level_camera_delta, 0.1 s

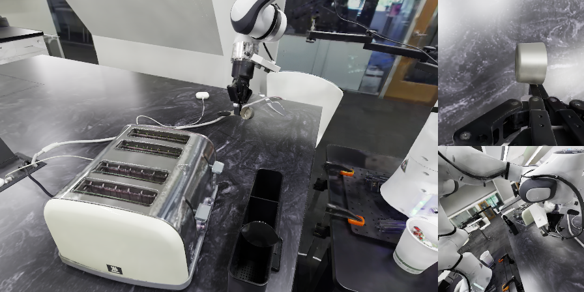R 78 377 761, -8 89 -45, -61 -40 -69, 2. Camera 464, 2 57 82, 100 -4 0

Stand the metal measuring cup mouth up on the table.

R453496483483491511498
